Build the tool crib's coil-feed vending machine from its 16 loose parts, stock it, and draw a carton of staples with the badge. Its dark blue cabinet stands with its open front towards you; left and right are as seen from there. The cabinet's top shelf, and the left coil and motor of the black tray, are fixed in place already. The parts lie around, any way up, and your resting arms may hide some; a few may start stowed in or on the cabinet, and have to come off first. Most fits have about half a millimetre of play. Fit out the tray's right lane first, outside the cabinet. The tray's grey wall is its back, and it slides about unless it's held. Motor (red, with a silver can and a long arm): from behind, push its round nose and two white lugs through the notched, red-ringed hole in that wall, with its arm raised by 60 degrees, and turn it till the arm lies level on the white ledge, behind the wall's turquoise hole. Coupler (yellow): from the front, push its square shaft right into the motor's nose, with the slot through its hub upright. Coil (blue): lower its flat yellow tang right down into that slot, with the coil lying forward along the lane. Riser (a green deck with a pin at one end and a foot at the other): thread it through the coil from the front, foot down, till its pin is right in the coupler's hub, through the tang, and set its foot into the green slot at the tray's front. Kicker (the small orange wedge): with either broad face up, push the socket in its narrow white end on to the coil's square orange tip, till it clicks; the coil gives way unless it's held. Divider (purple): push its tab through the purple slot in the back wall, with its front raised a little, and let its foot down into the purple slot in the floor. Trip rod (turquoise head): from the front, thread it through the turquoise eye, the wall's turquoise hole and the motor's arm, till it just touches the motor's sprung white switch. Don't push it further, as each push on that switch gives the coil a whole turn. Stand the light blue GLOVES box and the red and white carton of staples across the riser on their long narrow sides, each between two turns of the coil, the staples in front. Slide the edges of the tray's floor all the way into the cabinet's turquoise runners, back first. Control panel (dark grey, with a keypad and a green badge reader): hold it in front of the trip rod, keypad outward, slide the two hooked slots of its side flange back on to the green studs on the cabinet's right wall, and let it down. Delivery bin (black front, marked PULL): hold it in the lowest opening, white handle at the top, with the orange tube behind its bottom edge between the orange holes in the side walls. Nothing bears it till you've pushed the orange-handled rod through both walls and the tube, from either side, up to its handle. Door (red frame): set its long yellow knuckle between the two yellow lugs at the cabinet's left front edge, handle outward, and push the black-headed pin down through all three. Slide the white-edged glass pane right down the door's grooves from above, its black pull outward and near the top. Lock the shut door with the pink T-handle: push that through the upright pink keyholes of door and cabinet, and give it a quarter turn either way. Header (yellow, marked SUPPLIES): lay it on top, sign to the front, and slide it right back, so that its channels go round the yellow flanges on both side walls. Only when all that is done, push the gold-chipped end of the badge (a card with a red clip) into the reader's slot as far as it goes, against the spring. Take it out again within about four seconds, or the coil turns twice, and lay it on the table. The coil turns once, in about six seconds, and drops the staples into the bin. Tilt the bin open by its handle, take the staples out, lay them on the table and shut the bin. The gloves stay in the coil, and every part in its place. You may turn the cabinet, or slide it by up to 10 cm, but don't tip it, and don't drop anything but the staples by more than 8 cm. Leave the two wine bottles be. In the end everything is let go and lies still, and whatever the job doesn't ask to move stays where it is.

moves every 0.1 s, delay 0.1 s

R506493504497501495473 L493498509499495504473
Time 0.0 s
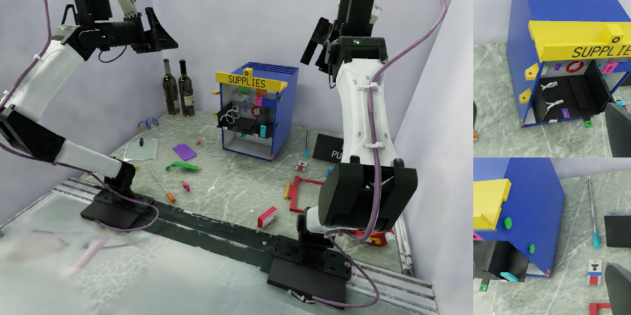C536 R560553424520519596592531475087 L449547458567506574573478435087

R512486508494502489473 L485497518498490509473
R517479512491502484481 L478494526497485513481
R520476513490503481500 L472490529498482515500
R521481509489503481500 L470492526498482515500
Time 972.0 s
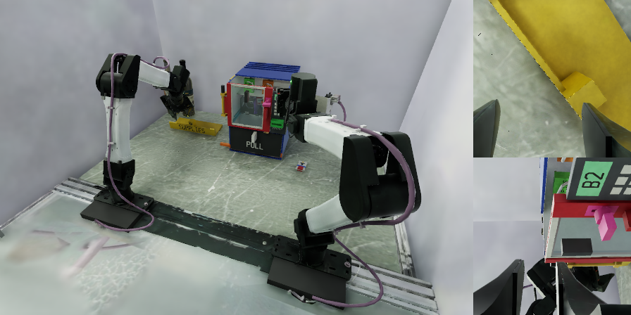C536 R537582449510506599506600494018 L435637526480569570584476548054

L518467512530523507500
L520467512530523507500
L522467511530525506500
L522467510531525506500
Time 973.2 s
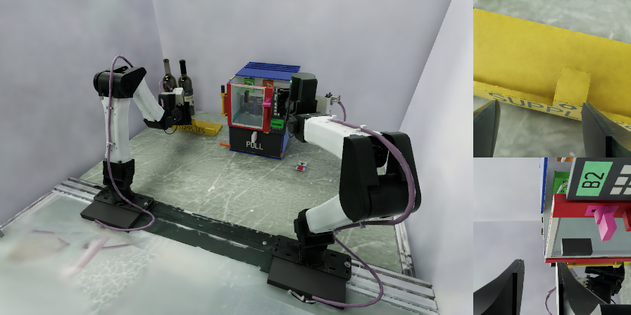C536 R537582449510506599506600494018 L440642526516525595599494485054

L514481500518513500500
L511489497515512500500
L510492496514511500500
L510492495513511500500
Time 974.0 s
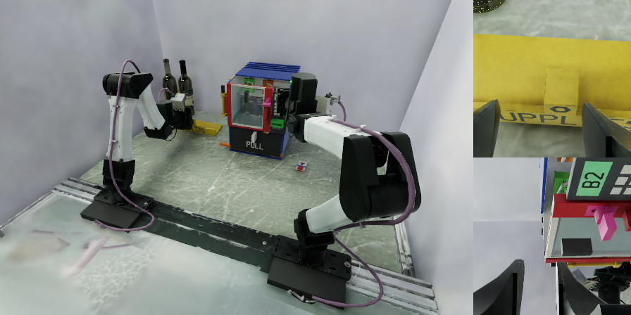C536 R537582449510506599506600494018 L443644526528514595596502472054

L508484495508505498500
L507486495507505498500
L507487495507505498500
L506487496506504498500
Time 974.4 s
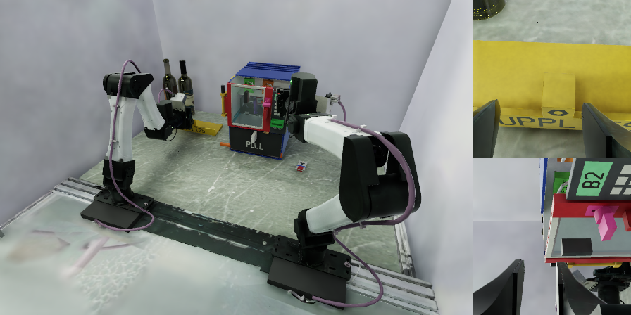C536 R537582449510506599506600494018 L443643526529511595595502470054

L505487498505503498500
L503490499504502498500
L502492500503501499500
L501495500
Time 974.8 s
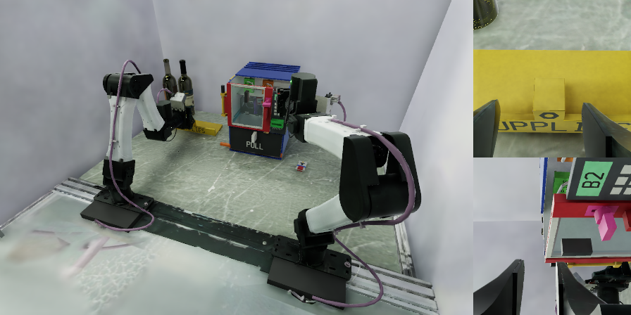C536 R537582449510506599506600494018 L444641525533507594594502467054

L500497501
hold
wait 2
L502506504499500500492
L504511508498500500492
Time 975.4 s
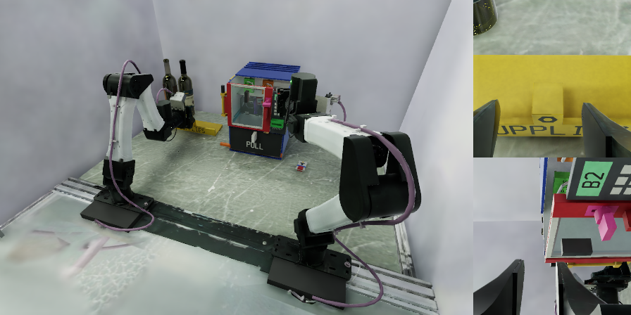C536 R537582449510506599506600494018 L445640525533506594594502467053

L506515510497500499494
L507516513
L507513512
L506510511
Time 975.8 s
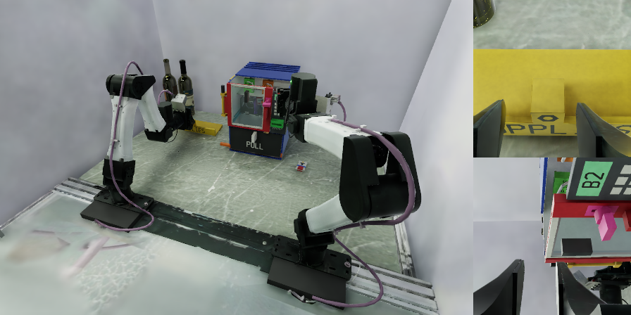C536 R537582449510506599506600494018 L445644527533508594594502467046

L506507510
L505506510
L505506511
L506507511
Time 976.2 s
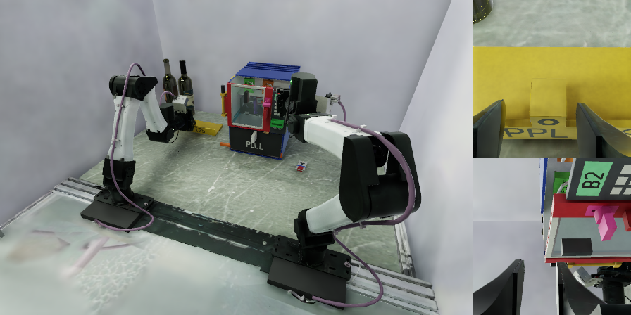C536 R537582449510506599506600494018 L445646529533509594594502467046

L505505510
L505503508
L504500506
L504500505
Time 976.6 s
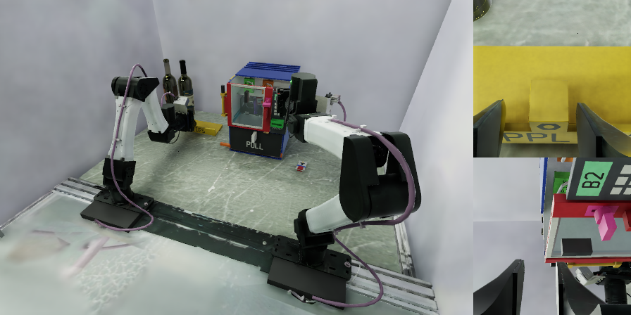C536 R537582449510506599506600494018 L446648530533509594594502467046

L504500505
L504500505
L504500504
L504500502
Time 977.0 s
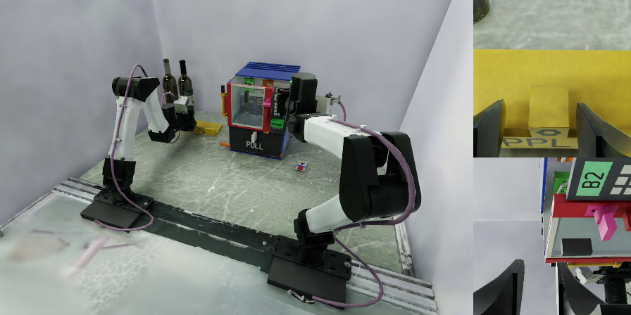C536 R537582449510506599506600494018 L446648531533508594594502467046

L503500500
hold
hold
hold
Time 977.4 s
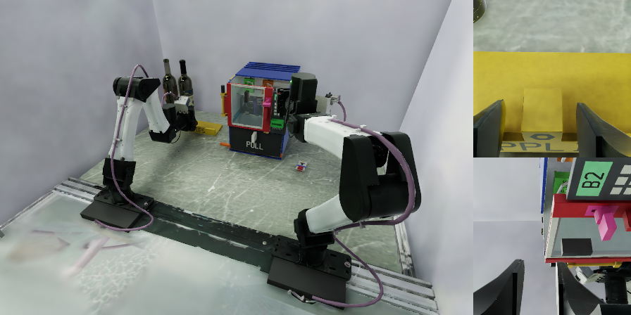C536 R537582449510506599506600494018 L447648531534508594594501466046

hold
L499500500499500501460
L499500500499500501460
L500500500499500501466
L499500500499500501477
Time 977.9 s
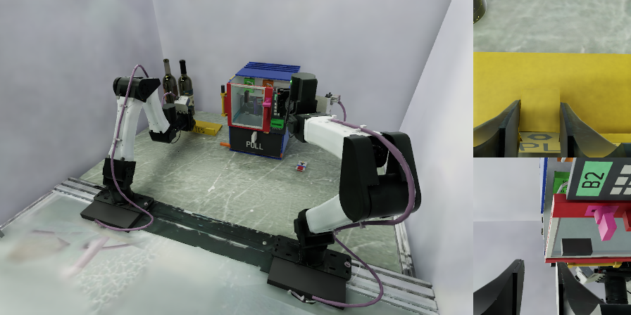C536 R537582449510506599506600494018 L447648532533508594594501466024

L499500500499500501477
L499501500499500501477
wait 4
R515500496 L498490497
R529500491 L497480494
R532500490 L498477493
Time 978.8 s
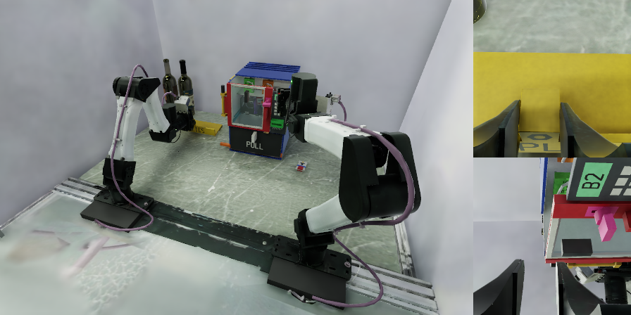C536 R539582449510505599505600494018 L447648532533509594594501466024

R532504486 L503466499502499499490
R527509486497495499500 L509458505503497498490
R521514489496494499500 L510461508504497497490
R522514489496495499500 L517452512505496496490
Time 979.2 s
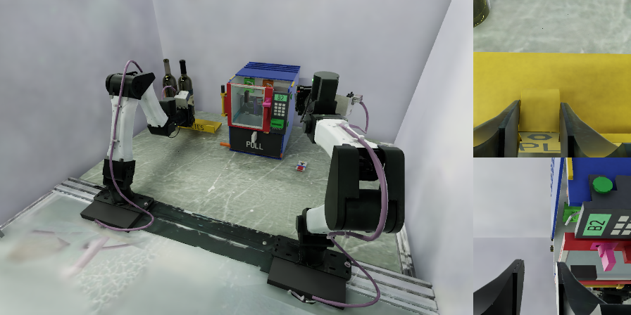C536 R553579445515502599504600497018 L448643531532514594595501468024

R517513489496493499500 L518445515507495495490
R520512488497493499500 L519441516506493494490
R514510491497494499500 L514449512506494494490
R501509494498494499500 L512448509506494494490
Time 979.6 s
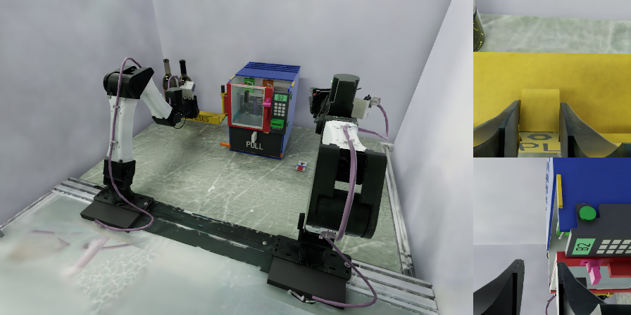C536 R563580442516504599504600496018 L454632535529513595596501471024

R491508497498494499500 L511448506505494494490
R491508498498495499500 L514442507506493493490
R493508499498496499500 L512446505507495493490
R494508499498497499500 L512442503508495492490
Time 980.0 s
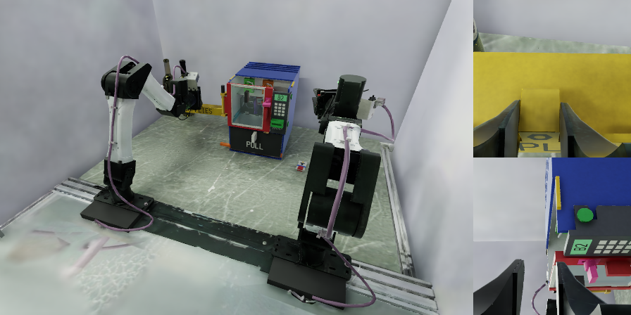C536 R564580442513504599505600496018 L458623537525513596597500475024

R496507499498498499500 L509442500507494492490
R497505499 L511437500506493492490
R498502499 L510443499507495492490
L509439497508495492490
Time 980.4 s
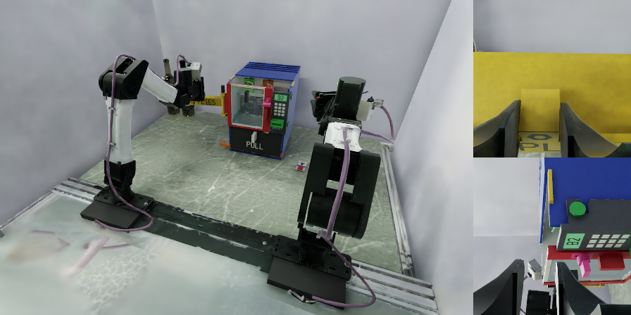C536 R563582441511505599506600494018 L461613537521511597598498479024

L507441495507494492490
L507439494506493492490
L509432490507494491490
L507429487508494491490
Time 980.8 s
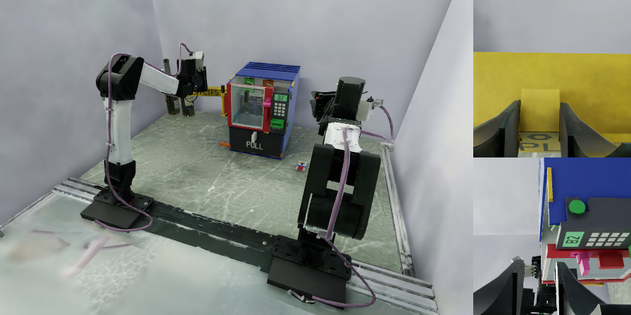C536 R563582441511505599506600494018 L464602536517510598599496484024

L503437488508494491490
L502439486507494491490
L503442484506494491490
L502451486505495492490
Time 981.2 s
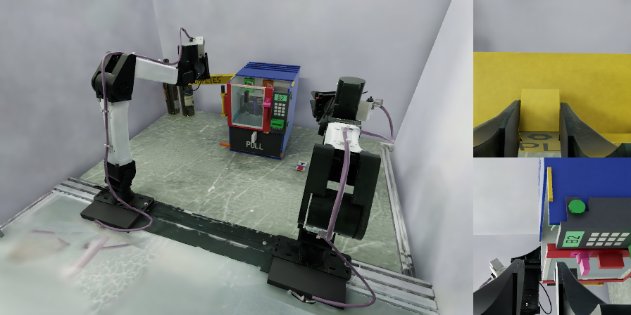C536 R563582441510505599506600494018 L467588533513506599599493488024

L507449481505496492490
L511449477505497492490
L510456480504497492490
L518461477503499493490
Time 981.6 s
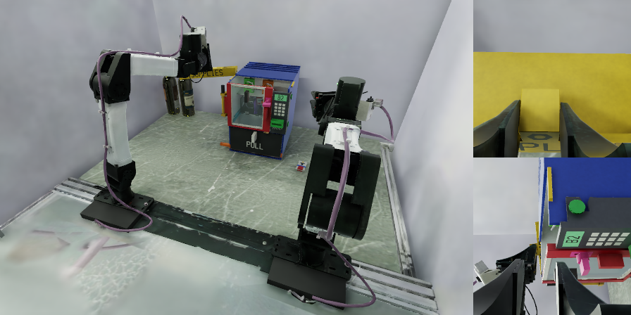C536 R563582441510505599506600494018 L470579528510506599599491491024

L522468475501500494490
L524474475500500495490
L532476471500502496490
L543478466500506495490
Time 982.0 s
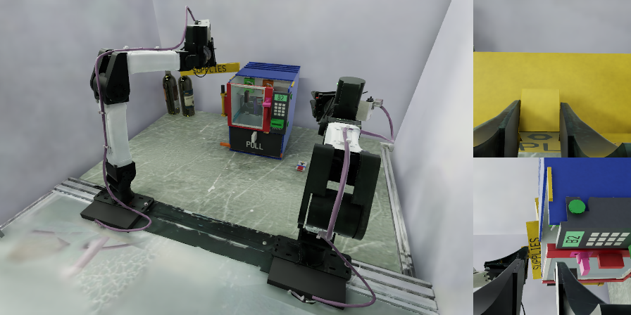C536 R563582441510505599506600494018 L472574523504509600600493496024

L549480467500510494490
L559482463500514493490
L569484459499518492490
L568487465500519491490
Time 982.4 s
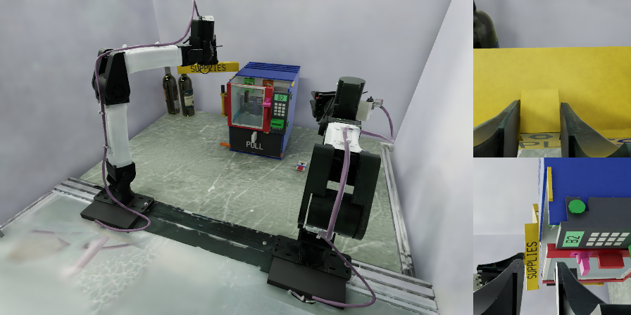C536 R563582441510505599506600494018 L473571516494512599600500506025

L567490472501521489490
L569493475501523487490
L578493467500526487490
L578494469500526487490
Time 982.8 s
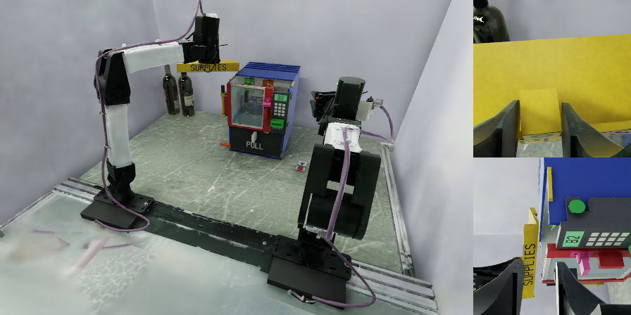C536 R563582441510505599506600494018 L474569512491513599600504509026

L576495472500526486490
L573498478500526485473
L571499482500526484473
L571499483500526484473
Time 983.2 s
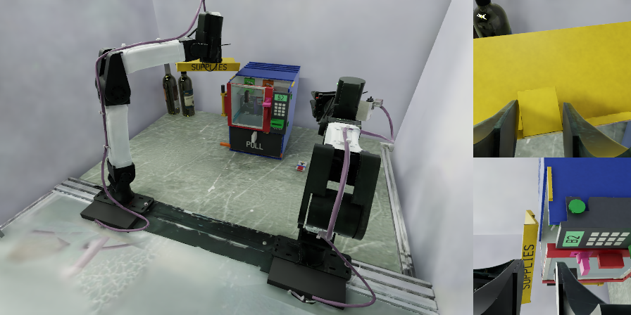C536 R563582441510505599506600494018 L475567508490514599599506509028

L571499483501526484490
L571499484501526484490
L571499484501526484490
L571500484501526484490
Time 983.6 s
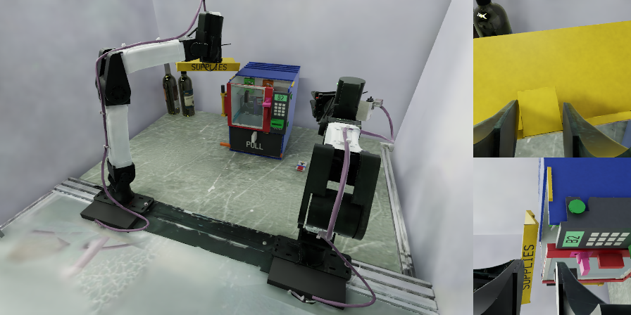C536 R563582441510505599506600494018 L476567508490514599599507509028

L571499484501526484490
L571500484501526484490
L571499484501526484490
L580499472499528485490
L580499472499528485490
L579499473499528485490
L576501479500527484472
L573503483500527483471
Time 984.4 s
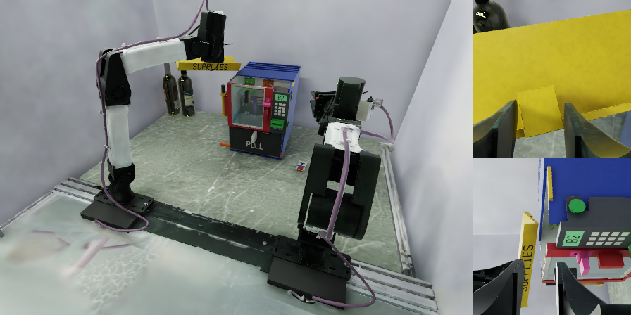C536 R563582441510505599506600494018 L478566505491514599599508508030

L572503484500526483471
L572503484500527483490
L572503484500527483490
L572503485500527483490
L572503485500527483490
L572503485500527483490
L572503485500527483490
L572503485500527483490
L572503485500527483490
L500500500500500500490
hold
L503500499
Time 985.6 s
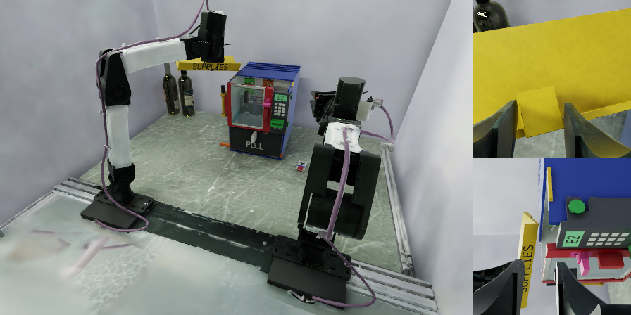C536 R563582441510505599506600494018 L477566505490514598599509509030

L505499499
L506499500
L506499500
L498497502
L490494505
L482492508
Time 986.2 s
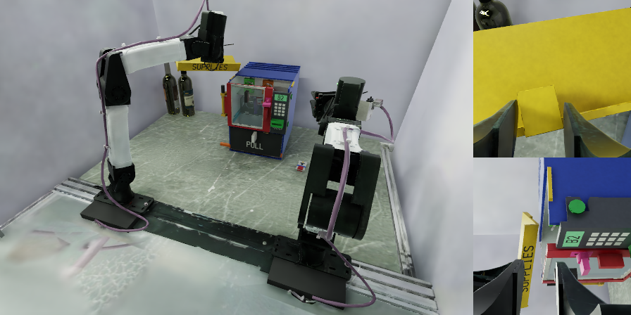C536 R563582441510505599506600494018 L477566505490514598599510509029

L477490509501502498490
L472490509
L471492509500501500477
L468506513499503500477
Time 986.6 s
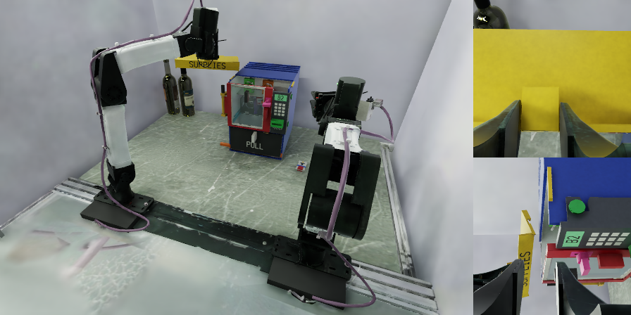C536 R563582441510505599506600494018 L473564507494515599600507505024

L467521516497507500477
L474525514498507500490
L479524516499509498490
L484521517500511495490
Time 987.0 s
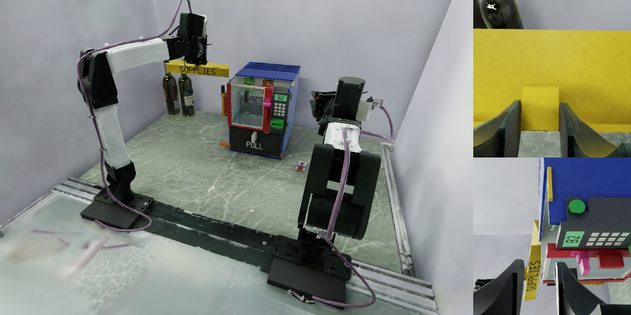C536 R563582441510505599506600494018 L463572510499522598600510499024

L483518517501511494490
L478518519501511494490
L479517519502512494490
L483515517503512494490
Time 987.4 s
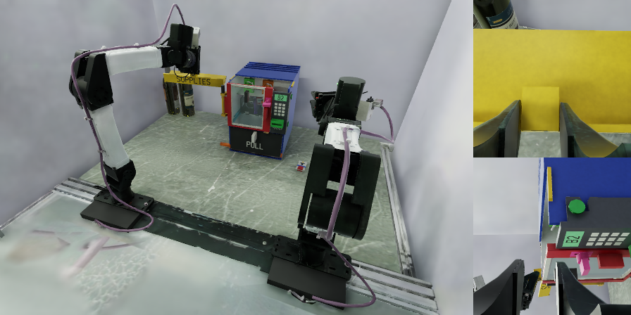C536 R563582441510505599506600494018 L457583514509529595599507488024

L486518517503512494490
L490520517504513494490
L493518515505512495490
L495521516505512495490
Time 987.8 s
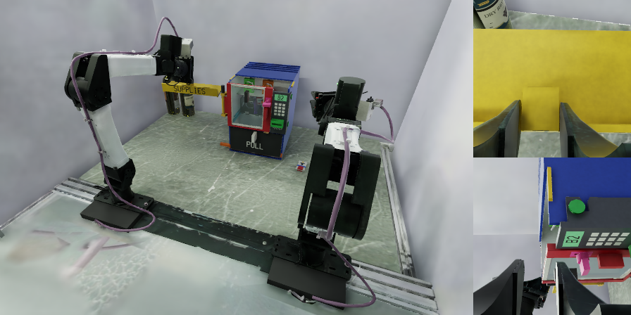C536 R563582441510505599506600494018 L452594518520534592597503478024

L498523516505511495490
L499526518505511495490
L499534519504511496490
L498540520503511497490
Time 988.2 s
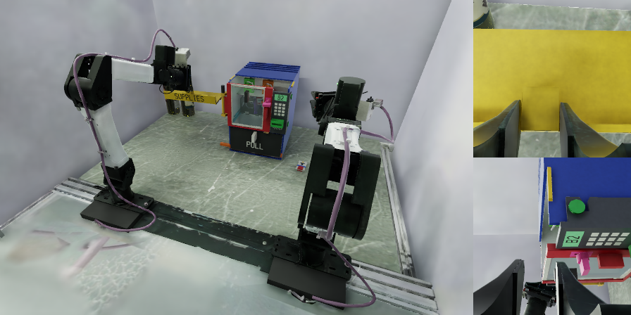C536 R563582441510505599506600494018 L451604519531535588594498467024

L498540519503510497490
L498538519503510497490
L497536519504511497490
L497534518504511497490
